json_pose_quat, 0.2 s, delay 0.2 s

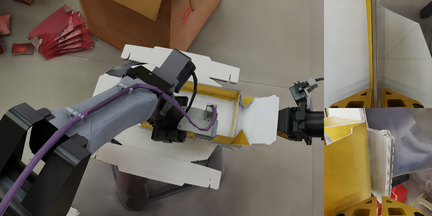R 345 -218 33, 9 84 -54, -7 -53 -84, 0. L 309 -22 24, -7 -40 -91, -99 11 2, 3. Camera 118 7 700, 34 4 -94, 10 -99 0
{"right": {"position": [0.345, -0.218, 0.033], "rotation": [0.480, -0.875, 0.052, -0.024], "gripper": 0.000}, "left": {"position": [0.309, -0.022, 0.024], "rotation": [0.162, 0.653, -0.728, 0.129], "gripper": 0.003}}

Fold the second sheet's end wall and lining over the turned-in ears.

{"right": {"position": [0.348, -0.186, 0.026], "rotation": [0.482, -0.874, 0.059, -0.024]}, "left": {"rotation": [0.161, 0.653, -0.728, 0.128], "gripper": 0.000}}
